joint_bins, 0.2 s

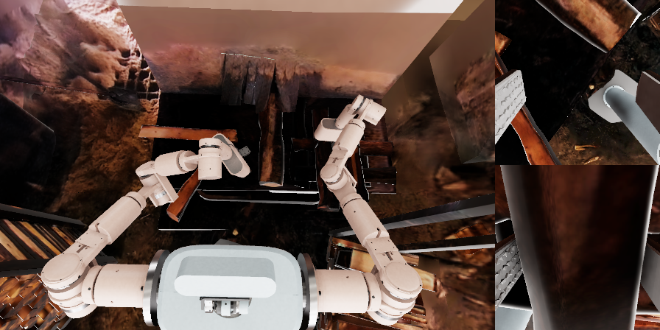R joints -35 99 141 -52 -42 97 -29, 561 -378 110, -9 9 -99, -2 -100 -8, 75. L joints -143 -109 155 -95 -39 110 -33, 411 -6 274, 17 -24 -95, -82 -57 0, 82. Camera 76 -30 1238, 32 0 -95, 2 -100 1

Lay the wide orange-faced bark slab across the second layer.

129 128 133 130 124 126 121 106 128 128 128 128 128 128 128 255
